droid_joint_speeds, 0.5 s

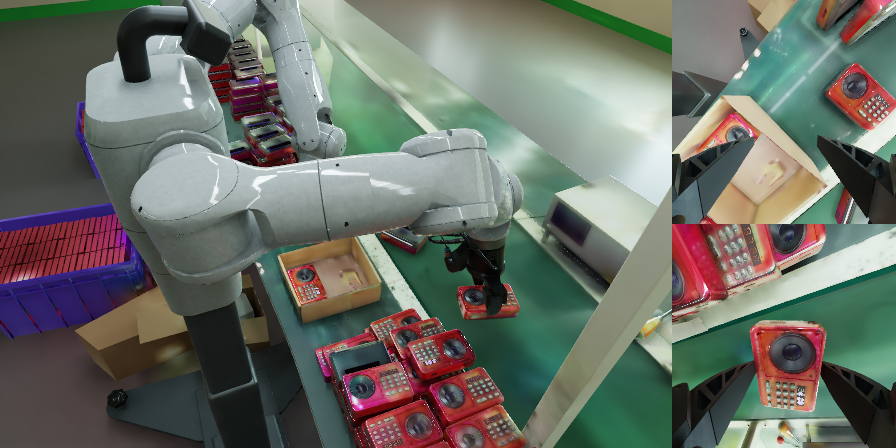R joints 7 -72 -48 -69 -2 -21 52, 518 -182 130, 10 -18 -98, 32 94 -14, 73. L joints -23 -58 63 -120 56 -32 -23, 263 179 104, -6 3 -100, 72 69 -2, 89. Camera -1 -632 878, 28 69 -67, 93 -37 0

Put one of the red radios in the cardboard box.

[0.22, -0.14, 0.13, -0.80, 0.09, 0.55, 0.16, 0.65, -0.05, 0.34, 0.16, 0.32, -0.86, 0.35, -0.45, 0.00]
